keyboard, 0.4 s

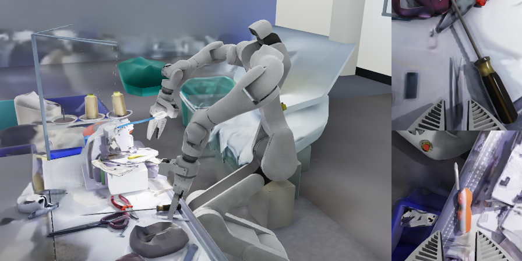R -210 752 1979, -31 95 4, -66 -18 -73, 46. L -90 844 1403, -27 96 5, 19 0 98, 30. Base. Camera 871, 0 34 94, 100 0 0

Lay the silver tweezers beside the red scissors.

L> d1 f8 w1
